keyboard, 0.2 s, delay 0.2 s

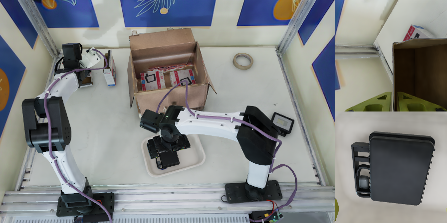R -5 869 335, -6 100 -2, 95 7 32, 93. L -386 780 694, -30 59 75, 51 76 -40, 2. Camera 942, -1 86 51, 100 1 0

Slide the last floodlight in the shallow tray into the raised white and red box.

L> d9 r4 s15 k3 q1 l4 x2
